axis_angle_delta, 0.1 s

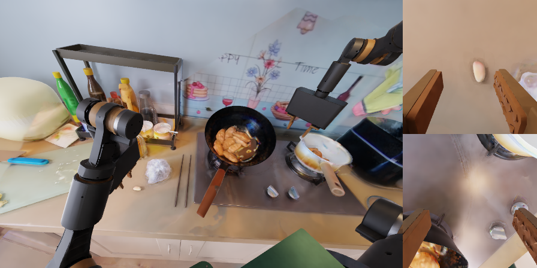R 411 -573 219, -1 -6 -100, -97 -23 3, 54. L 484 69 78, 9 2 -100, 77 -64 6, 32. Base. Head -24 42. Camera 183 -20 513, 67 -37 -64, -39 -91 12

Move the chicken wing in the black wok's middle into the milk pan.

right position: 1.2 2.6 0.1; rotation: -0.66 0.73 -0.16 0.6; gripper: 4.9
left position: 0.0 -0.9 -0.9; rotation: -0.17 0.40 0.90 5.5; gripper: 3.2
base: 0.0 0.0 -0.1
head: 0.0 0.1
